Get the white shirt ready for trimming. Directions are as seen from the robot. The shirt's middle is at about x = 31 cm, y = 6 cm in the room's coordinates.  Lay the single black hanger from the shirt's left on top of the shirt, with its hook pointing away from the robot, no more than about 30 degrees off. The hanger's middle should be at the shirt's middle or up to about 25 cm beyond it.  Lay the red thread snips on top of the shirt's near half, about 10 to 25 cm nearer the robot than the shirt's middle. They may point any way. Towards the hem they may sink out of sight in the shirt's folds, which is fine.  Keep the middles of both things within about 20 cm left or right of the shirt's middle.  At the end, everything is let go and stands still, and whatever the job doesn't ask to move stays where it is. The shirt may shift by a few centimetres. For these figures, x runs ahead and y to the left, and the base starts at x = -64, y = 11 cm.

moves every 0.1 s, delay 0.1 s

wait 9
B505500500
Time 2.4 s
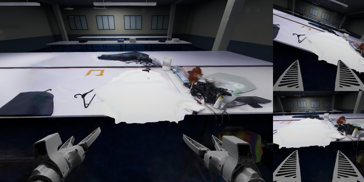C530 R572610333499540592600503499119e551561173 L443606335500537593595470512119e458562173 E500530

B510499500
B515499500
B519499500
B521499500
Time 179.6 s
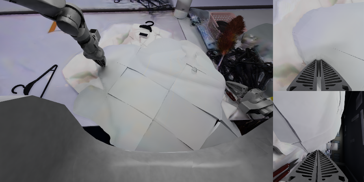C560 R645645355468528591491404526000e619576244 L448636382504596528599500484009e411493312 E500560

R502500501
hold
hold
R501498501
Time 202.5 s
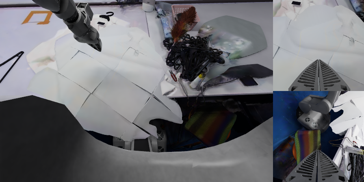C559 R649632276461585536444447564000e628526208 L447605381507591541599499484000e395482293 E500560

R497512514507517503500e486510476
R499513513506519503500e484511476
R500513512506521504500e481512475
R500514509505524506500e479513475
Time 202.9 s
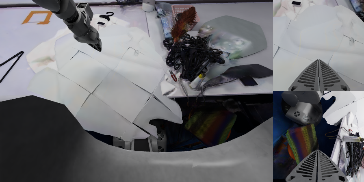C559 R648637281468579552464439571000e623530198 L447605381507591541599499484000e395482293 E500560

R500515506503525508500e478513476
R499517503502526509500e477514478
R496519500501526511500e475515479
R492522496499527514500e474516481
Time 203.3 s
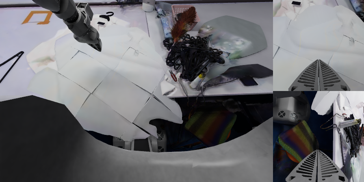C559 R647644281480574564499435576000e614534188 L447605381507591541599499484000e395482293 E500560

R487523494498526516500e474516483
R480524492497525518500e473516485
R473525492497524520500e473516486
R467524494497522521500e473516489
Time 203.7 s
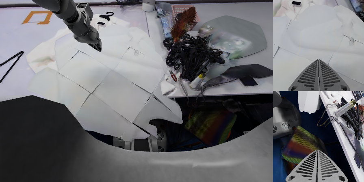C559 R641654277486573567541443571000e604540181 L447605381507591541599499484000e395482293 E500560

R462521496497520522500e474515491
R456518498498519523500e475514492
R453514500498516523500e476513494
R453510503499514522500e478513496
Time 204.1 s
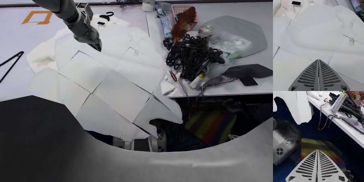C559 R625662274482571568574465557000e594545177 L447605381507591541599500484000e395482293 E500560

R455506507500512521500e480512497
R458503508500510519500e483511499
R463500509501508517500e485509499
R469498508501506514500e488508500
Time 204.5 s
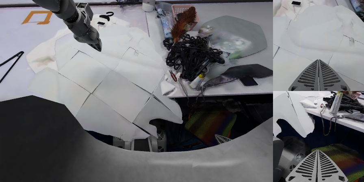C559 R608664275474566571589489544000e587548175 L447605381507591541599499484000e395482293 E500560

R478498508501504510500e491506500
R485498507501502506500e494504501
R492499505e497502501
R496499504
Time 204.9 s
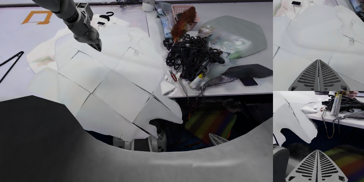C559 R601664276470562572592499539000e583550175 L447605381507591541599500484000e395482293 E500560

R497500504
R497500504
R497500504
R497500503
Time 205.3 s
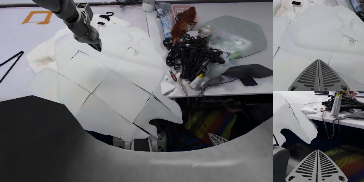C559 R601664276470562573592499539000e583550175 L447605381507591541599500484000e395482293 E500560

R498500502
R499500501
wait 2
R494505502500501500500 L505503502501501500500
R489511504500503500500 L511505503501502500500
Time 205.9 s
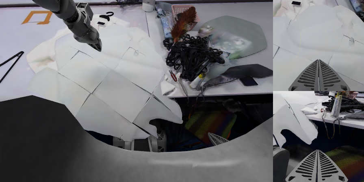C559 R600664277469561573592500539000e582551176 L447605381507591541599500484000e395482293 E500560

R479522507502505500500 L523511505502505500500
R470529511503507501500 L532515507503507499500
R466534513504508501500 L538520506503507499500
R466535515504509500500 L540521507503507499500
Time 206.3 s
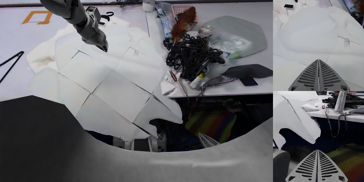C559 R589674278474560576595500532000e575557177 L456609384510589544597500477000e399484298 E500560

R468534516503508500500 L541522506503508499500e515517524
R470532516503507501500 L540522507503508499500e515520523
R477527514503504500500 L536525505502507499500
R482523513 L536523506503507499500
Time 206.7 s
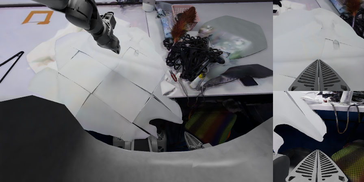C559 R576688282481557580597500523000e564568184 L473616387517586547594500467000e405489307 E500560

R488518511 L532518506503506499500
R490515510 L527515505502505500500
R494509507 L518510504501503500500
R496505505 L512507503e504510506
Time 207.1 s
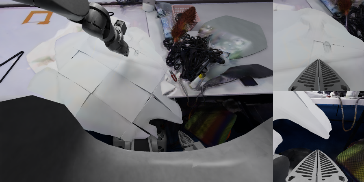C559 R571696285481556580597500523000e561574190 L484622389521585549591501460000e411493314 E500560

R498502503 L505503503e499507502
R499500502 L498505499
L497503500
L497502501
